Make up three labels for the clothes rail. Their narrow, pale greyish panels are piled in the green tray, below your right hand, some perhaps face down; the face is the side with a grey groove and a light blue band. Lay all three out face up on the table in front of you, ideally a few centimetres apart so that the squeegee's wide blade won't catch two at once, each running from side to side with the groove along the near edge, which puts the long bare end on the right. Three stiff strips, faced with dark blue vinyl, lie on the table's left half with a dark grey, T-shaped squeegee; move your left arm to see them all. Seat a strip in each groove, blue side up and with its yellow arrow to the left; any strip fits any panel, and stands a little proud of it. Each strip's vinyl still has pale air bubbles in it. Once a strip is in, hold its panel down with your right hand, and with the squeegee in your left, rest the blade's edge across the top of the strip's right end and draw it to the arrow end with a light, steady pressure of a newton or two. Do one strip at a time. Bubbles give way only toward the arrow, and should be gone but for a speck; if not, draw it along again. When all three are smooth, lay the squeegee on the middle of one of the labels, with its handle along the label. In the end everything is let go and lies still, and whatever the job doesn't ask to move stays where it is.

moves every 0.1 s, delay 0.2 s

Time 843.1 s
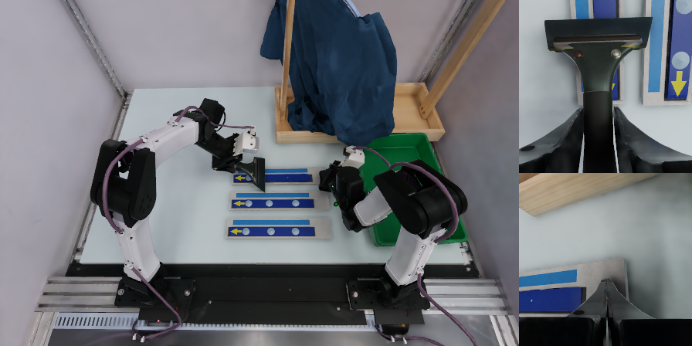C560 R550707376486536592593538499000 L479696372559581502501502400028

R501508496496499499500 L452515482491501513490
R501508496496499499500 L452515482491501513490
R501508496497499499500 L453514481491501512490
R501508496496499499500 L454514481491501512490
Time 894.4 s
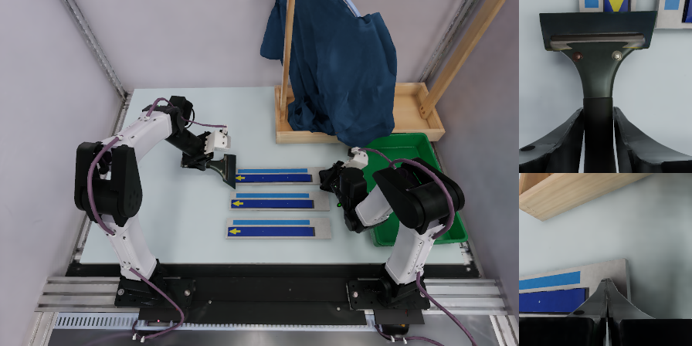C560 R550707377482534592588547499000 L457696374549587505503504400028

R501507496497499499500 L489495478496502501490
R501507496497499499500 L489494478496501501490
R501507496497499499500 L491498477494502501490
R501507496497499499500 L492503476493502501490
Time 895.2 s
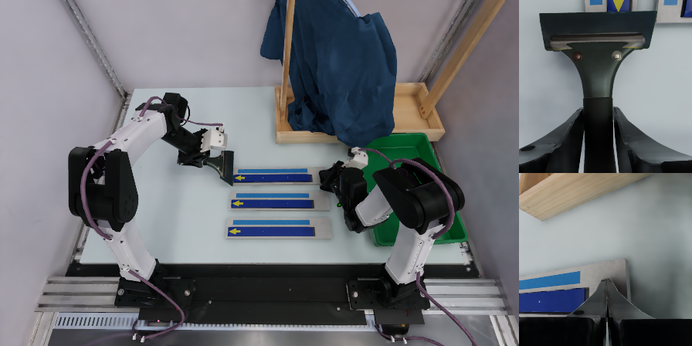C560 R550707377482534592588547499000 L456691374550586509503508400028

R501507496497499499500 L494506478492501501490
R501507496497499499500 L497503484494501501490
R501507496497499499500 L499500492497501500490
R501507496497499499500 L500500496
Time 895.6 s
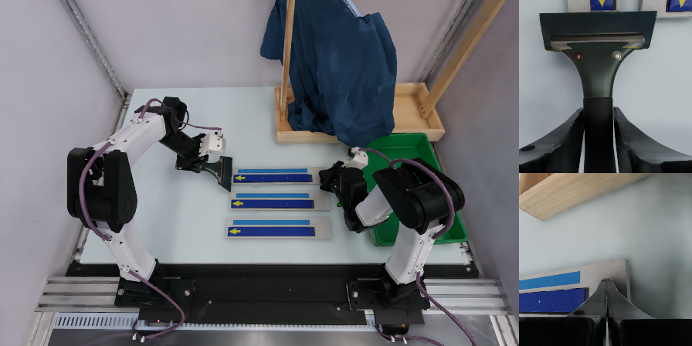C560 R550707377482534592588547499000 L454693370549587504502503400028

R501507496497499499500
R501507496497499499500
R501507496497499499500
R501507496497499499500
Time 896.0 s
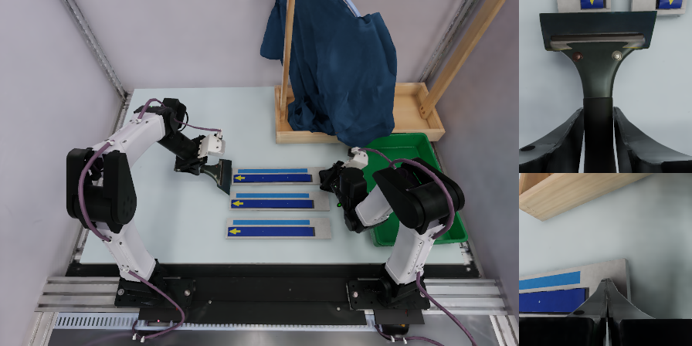C560 R550707377482534592588547499000 L454693368549587502501501400028

R501507496497499499500 L501497501
R501507496497499499500 L501494502502500499490
R501507496497499499500 L501485502505500498490
R501507496497499499500 L501476503507500497490
R501507496497499499500 L503469503509500495490
R501507496497499499500 L506467503510500495490
R501507496497499499500 L518471503507500495490
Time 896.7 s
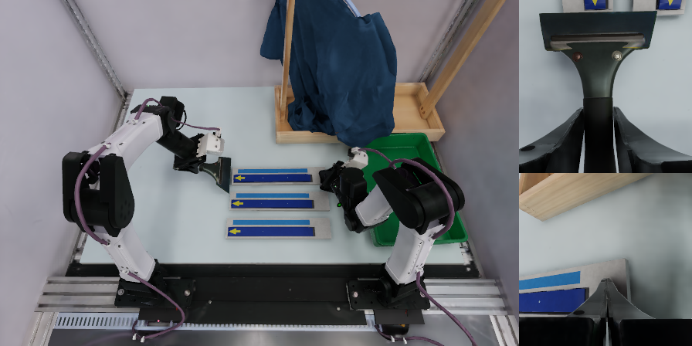C560 R550707377482534592588547499000 L453688368549587506501507400028

R501507496497499499500 L529474503505500495490
R501507496497499499500 L542483505501500496490
R501507496497499499500 L552487507500500496490
R501507496497499499500 L549489511501498497490
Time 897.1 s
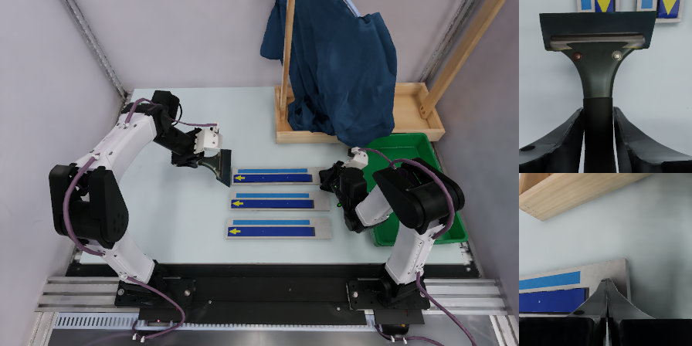C560 R550707377482534592588547499000 L456682368551585511501512401028

R501507496497499499500 L547497515500497497490
R501507496497499499500 L547504518500495498490
R501507496497499499500 L548508522500495499490
R501507496497499499500 L551510523501496499490
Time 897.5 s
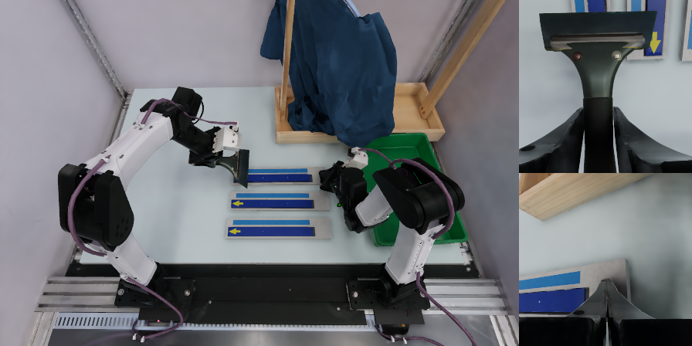C560 R550707377482534592588547499000 L471679366554584508499510401028

R501507496497499499500 L551509524502495499490
R501507496497499499500 L550508525503495499490
R501507496497499499500 L551508525504495499490
R501507496497499499500 L553507525504495499490
